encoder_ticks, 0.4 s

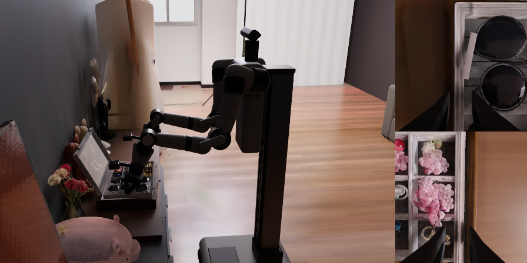R joints 9 -26 -8 -102 -26 78 1, 553 -68 78, 41 -1 -91, -3 -100 0, 25. L joints -11 10 1 -92 11 78 -3, 580 242 80, 37 -2 -93, -3 -100 0, 24. Torso joints 628. Base. Camera 437 1675 853, -9 -93 -34, -99 10 0
2154,1754,1958,889,1747,2936,2065,25,1925,2167,2054,997,2171,2931,2017,24,628,0,0,2048

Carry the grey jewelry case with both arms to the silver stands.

2155,1755,1966,902,1747,2922,2064,25,1925,2173,2048,1012,2188,2916,2028,25,628,0,0,2048
